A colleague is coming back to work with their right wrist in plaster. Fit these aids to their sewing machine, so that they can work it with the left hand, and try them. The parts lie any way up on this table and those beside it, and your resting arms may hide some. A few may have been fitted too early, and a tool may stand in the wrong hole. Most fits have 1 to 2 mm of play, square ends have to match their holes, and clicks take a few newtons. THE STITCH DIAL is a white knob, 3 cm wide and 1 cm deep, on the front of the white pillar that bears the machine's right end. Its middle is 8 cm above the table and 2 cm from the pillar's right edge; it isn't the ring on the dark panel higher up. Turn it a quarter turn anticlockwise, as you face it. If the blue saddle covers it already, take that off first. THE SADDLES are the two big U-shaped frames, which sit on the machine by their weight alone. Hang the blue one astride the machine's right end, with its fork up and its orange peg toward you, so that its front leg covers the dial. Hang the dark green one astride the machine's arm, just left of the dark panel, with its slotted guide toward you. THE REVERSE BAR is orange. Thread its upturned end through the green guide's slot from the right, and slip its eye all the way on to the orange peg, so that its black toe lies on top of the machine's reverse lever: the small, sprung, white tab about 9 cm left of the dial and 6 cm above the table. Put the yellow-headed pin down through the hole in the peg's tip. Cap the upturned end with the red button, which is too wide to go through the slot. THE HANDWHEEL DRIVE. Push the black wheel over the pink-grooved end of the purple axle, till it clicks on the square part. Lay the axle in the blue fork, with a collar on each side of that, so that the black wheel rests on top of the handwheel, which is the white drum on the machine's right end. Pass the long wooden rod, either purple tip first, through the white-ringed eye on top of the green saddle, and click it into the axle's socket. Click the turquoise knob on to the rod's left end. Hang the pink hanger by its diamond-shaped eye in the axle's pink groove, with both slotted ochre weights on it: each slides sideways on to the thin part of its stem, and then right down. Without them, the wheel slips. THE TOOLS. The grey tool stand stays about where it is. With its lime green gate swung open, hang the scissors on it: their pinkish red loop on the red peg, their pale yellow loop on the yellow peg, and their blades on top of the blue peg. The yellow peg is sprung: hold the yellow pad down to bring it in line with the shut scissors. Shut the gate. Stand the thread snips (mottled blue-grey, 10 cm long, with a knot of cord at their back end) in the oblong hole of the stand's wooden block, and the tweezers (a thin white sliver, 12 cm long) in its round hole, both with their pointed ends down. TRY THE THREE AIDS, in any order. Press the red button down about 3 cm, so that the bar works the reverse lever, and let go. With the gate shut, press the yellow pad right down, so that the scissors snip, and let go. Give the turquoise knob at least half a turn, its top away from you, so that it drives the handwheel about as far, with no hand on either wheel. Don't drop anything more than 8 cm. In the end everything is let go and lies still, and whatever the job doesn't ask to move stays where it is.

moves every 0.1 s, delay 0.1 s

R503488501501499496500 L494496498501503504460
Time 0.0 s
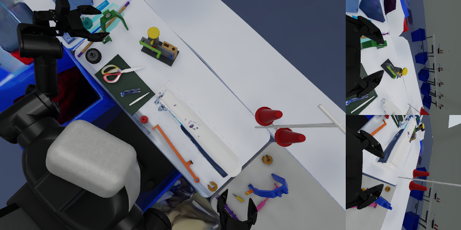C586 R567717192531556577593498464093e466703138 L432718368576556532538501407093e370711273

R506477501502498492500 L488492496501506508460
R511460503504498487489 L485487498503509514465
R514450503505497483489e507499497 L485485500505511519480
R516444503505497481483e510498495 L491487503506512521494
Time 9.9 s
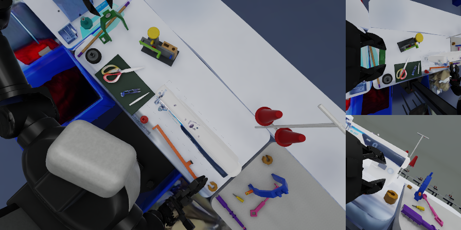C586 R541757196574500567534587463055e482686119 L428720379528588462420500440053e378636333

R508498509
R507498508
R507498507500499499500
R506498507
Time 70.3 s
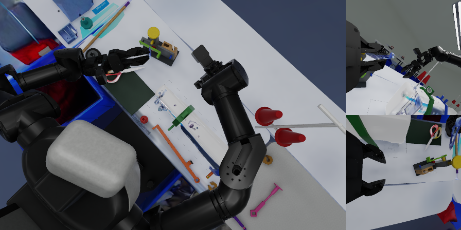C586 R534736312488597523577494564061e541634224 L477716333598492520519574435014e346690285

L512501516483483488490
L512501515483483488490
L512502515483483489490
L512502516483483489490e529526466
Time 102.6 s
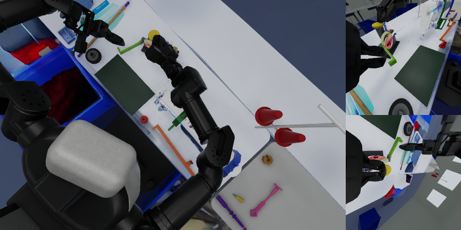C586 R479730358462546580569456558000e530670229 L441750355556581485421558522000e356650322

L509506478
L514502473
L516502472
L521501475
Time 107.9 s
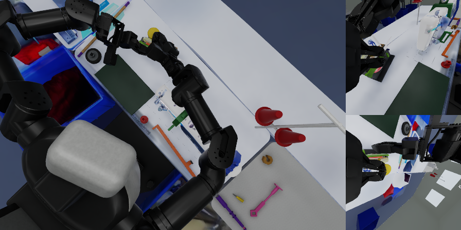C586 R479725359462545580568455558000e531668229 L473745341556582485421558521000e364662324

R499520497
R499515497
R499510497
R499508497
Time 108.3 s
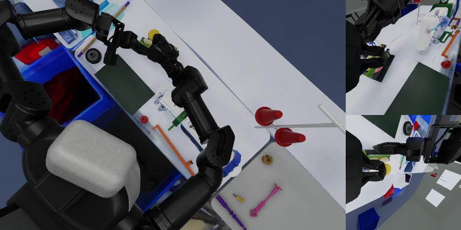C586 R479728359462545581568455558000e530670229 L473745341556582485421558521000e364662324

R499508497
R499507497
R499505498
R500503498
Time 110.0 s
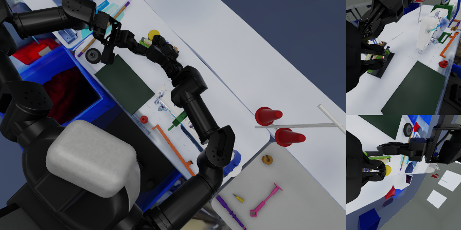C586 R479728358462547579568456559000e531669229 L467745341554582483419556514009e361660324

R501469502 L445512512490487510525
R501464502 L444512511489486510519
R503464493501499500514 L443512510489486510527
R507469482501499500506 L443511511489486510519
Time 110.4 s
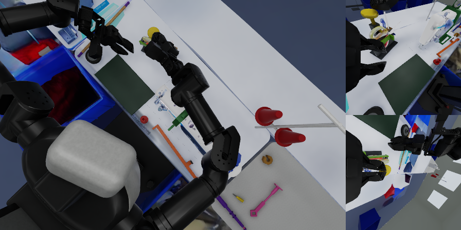C586 R479720356462548579568457560001e535664227 L447749345547586479412546489034e356652322

R513476466499501500507e526490469 L443511510489486510527
R515480455498501500500e529490461 L444511511489486510520
R514479450498500501508 L443511510488487510528
R515480449498500501507 L444511511489486510520
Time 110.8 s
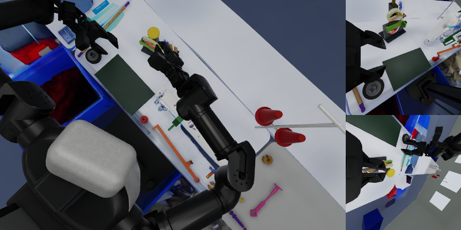C586 R485714340462552576568460561007e544659215 L424753349540587473411530465063e353647320

R515479450499501500510 L445512512490486510526
R516481450498501500508 L446511510489487509518
R515481450498500500511 L454511508490488508511
R516481450498501500508 L460512507492489507505
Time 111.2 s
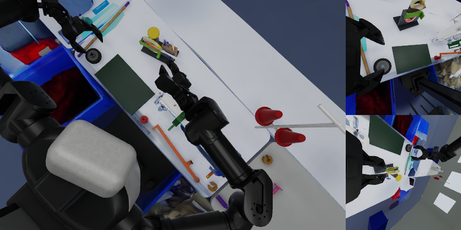C586 R491710318463556574569464563018e553653196 L403756353534587465417511445090e353650320

R516481449498501500511 L472512503494492505500
R516481449498500500508 L480513500496494504500
R517482449498501500510 L494514496498497502500
R517483450498501499507 L501515494
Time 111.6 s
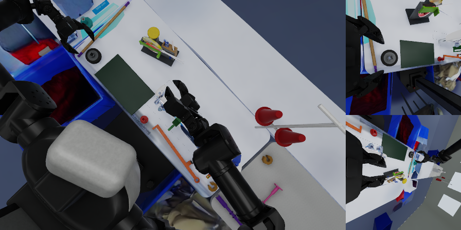C586 R498705295463560571570469564029e555647173 L393761354532587462423501437093e354654320

R516484449497501499510 L503509496
R517483450497501499508 L501503498
R517483450498501500509
R518483451499501499506
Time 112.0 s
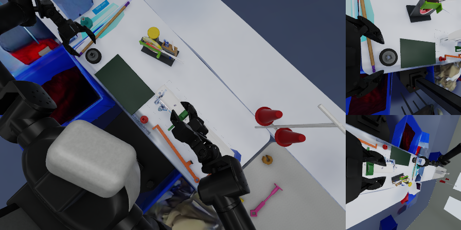C586 R504701273463565566571474566040e548643149 L393764352532587462423500436093e354656320

R519488450498501499500
R520491451498502499500
R523497451498502499500
R523501451497501499500
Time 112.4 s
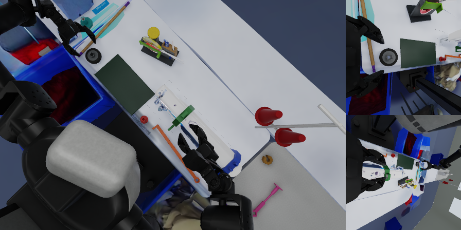C586 R512698251463569563571477566044e533641126 L393764352532587462423500436093e354656320

R525510452496502500500
R527515454497503499500
R528521455496503500500e465503481
R527524457496502500500e474504487
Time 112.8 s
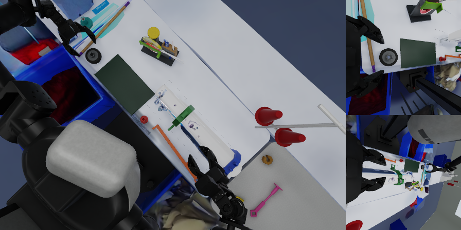C586 R521704230464573559572481567044e515640113 L393764352532587462423500436093e354656320

R528524460497502500500
R528527459497502500500
R528528459497502500500
R528528458496502500500
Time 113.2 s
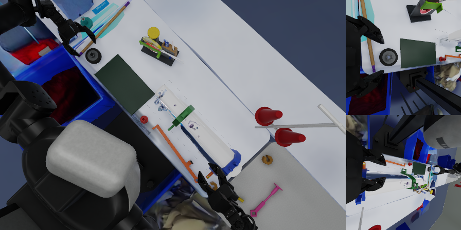C586 R532715213465575555573485567044e508641110 L393764352532587462423500436093e354656320

R529528458496502499500
R528528459496502499500
R528528459496501500500
R528527459496501500500e508511503
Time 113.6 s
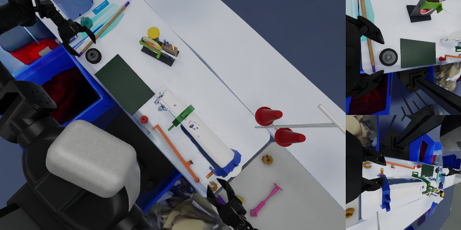C586 R543727195465579551574489567044e508642110 L393764352532587462423500436093e354656320

R529528459496502499500e509512504
R530526462497501499500
R529527461497501499500
R530527460497501499500
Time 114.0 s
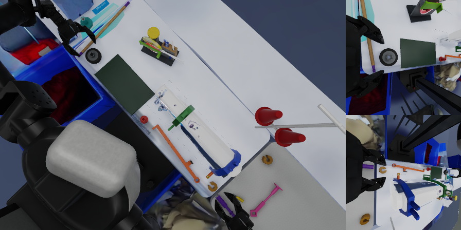C586 R553739177465582546575494566044e513645112 L393764352532587462423500436093e354656320

R530527459496502499500
R530527460496502499500
R527526464496501499500
R525525466496501500500
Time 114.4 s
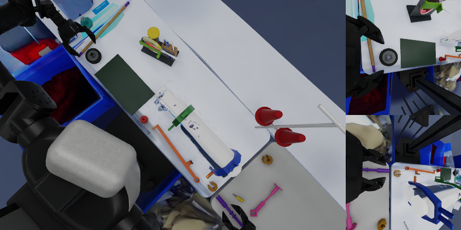C586 R563751160466584542576498565044e525648120 L393764352532587462423500436093e354656320

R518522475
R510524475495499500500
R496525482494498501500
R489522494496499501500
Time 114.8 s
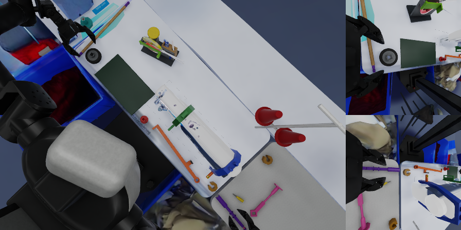C586 R571759153467585541576498564044e541654137 L393764352532587462423500436093e354656320

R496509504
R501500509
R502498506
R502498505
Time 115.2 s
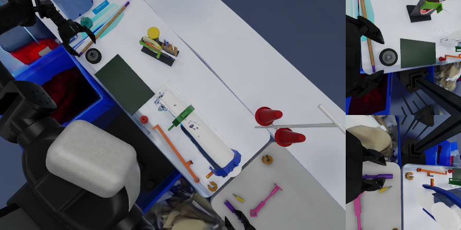C586 R568764151466586538576501565044e541656138 L393764352532587462423500436093e354656320

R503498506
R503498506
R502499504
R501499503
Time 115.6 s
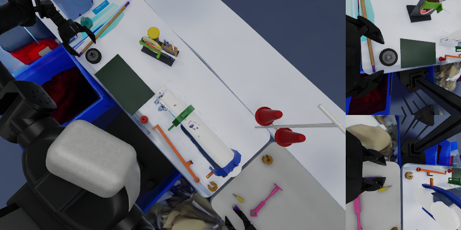C586 R568764152467586539576500565044e541656138 L393764352532587462423500436093e354656320

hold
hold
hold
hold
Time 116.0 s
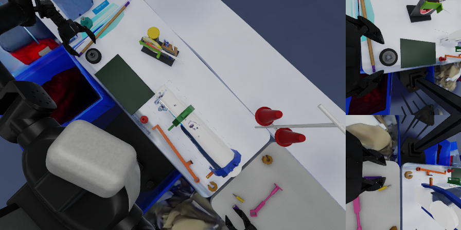C586 R569763152467586539576500565044e541655138 L393764352532587462423500436093e354656320

R508501495497500498500
R516501492493500495500
R526500490490500491500
R535497496491499488500
R536495503494499488500
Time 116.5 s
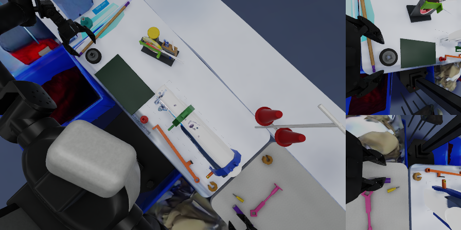C586 R575766144473593525576504565044e539650133 L393764352532587462423500436093e354656320

R533495504495500490500
R524497500495500492500
R517498499495500494500
R509498501498500497500
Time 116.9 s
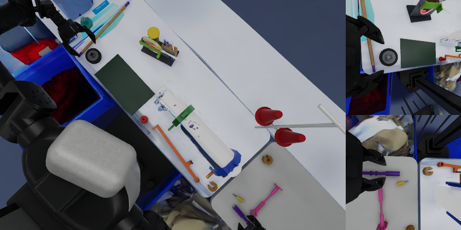C586 R586765142486598515576501565044e533650127 L393764352532587462423500436093e354656320

R504498504
hold
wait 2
R500504501 L502505497
R500508503 L504510495
